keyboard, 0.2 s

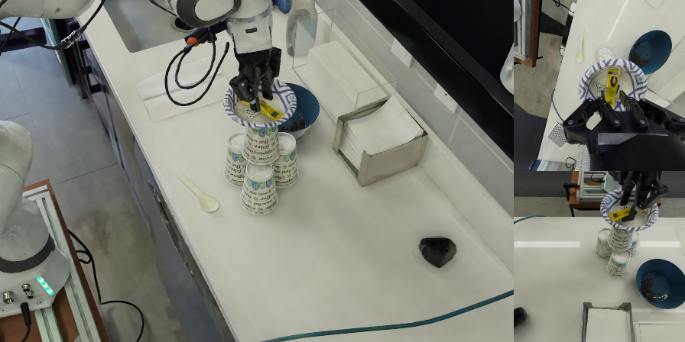R 21 889 923, 14 98 -11, 60 0 80, 36. Camera 1158, 1 77 64, 100 -2 0

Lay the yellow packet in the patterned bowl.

> r2
